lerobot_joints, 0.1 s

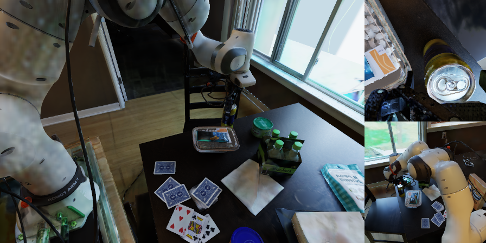R joints 1 40 3 -95 -4 136 64, 681 52 118, 0 0 -100, 83 55 1, 88. Camera 161 -405 629, 38 66 -65, 85 -52 -3
{"j1.pos": 1.5, "j2.pos": 40.4, "j3.pos": 3.1, "j4.pos": -95.5, "j5.pos": -3.7, "j6.pos": 136.5, "j7.pos": 63.9, "grip.pos": 100}

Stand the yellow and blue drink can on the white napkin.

{"j1.pos": 1.5, "j2.pos": 40.5, "j3.pos": 3.1, "j4.pos": -95.4, "j5.pos": -3.7, "j6.pos": 136.4, "j7.pos": 63.9, "grip.pos": 95}
